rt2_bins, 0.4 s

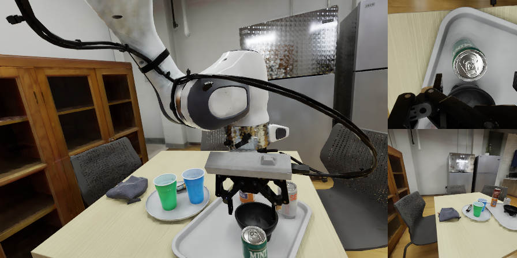R 365 -327 162, 0 0 -100, 7 100 0, 87. Camera -18 -347 464, 92 31 -23, 29 -95 -12

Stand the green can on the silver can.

0 128 128 128 128 128 128 0
